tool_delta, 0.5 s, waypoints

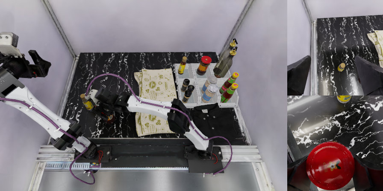R -228 820 389, -64 73 24, 35 0 94, 66. L -425 476 440, 9 30 95, 100 -1 -9, 86. Camera 951, -1 86 51, 100 1 0

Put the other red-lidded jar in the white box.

R542501466500513500459 L500500500500500500500
